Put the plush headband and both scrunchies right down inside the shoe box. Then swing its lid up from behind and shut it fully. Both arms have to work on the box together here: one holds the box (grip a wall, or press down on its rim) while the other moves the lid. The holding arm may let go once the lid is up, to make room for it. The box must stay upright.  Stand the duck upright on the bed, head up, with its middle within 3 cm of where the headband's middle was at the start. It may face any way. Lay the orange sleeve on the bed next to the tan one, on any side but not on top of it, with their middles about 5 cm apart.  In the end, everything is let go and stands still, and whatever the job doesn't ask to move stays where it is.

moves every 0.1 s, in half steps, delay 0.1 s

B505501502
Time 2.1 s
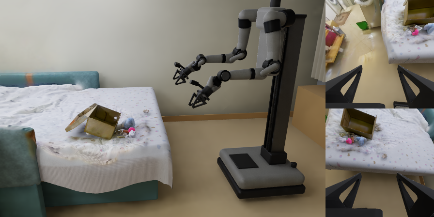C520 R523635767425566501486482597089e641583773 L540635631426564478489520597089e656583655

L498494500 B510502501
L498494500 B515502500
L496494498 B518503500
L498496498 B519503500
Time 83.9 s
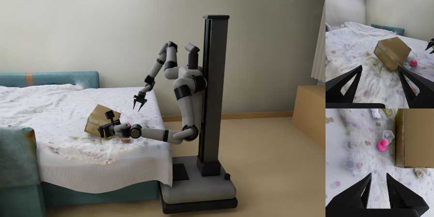C520 R452684746467580450407462502037e516575778 L415668639437514577576490564089e536661599

L500504498
hold
hold
hold
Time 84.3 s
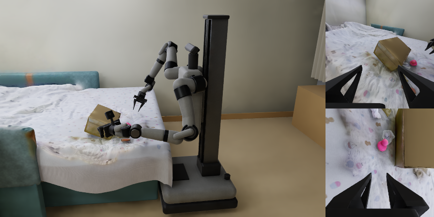C520 R452684746467580450407462502037e516575778 L415668639437514576576490564089e536661599

hold
hold
hold
hold
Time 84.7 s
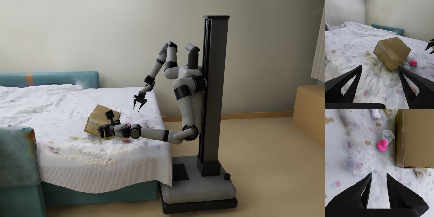C520 R452684746467580450407462502037e516575778 L415668639437514576576490564089e536661599

hold
hold
hold
hold
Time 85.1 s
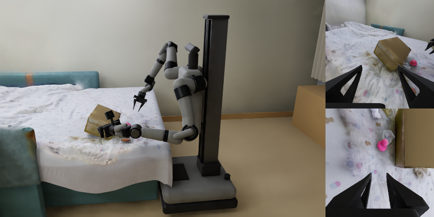C520 R452684746467580450407462502037e516575778 L415668639437514576576490564089e536661599

hold
hold
hold
hold
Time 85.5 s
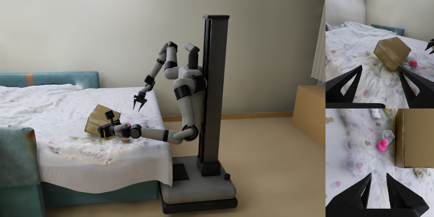C520 R452684746467580450407462502037e516575778 L415668639437514576576490564089e536661599

done
